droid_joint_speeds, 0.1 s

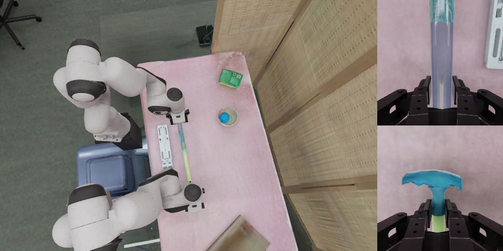R joints 4 2 5 -158 0 160 51, 387 -188 68, 0 0 -100, -100 -5 0, 18. L joints -4 -1 2 -163 0 161 40, 365 241 69, 0 0 -100, -100 -5 0, 26. Camera 377 -199 1359, 3 29 -96, 99 -13 -1

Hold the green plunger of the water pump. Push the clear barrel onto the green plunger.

[0.01, 0.01, 0.01, 0.02, 0.00, 0.00, 0.02, 1.00, -0.18, 0.04, -0.21, 0.07, -0.01, -0.02, -0.39, 1.00]
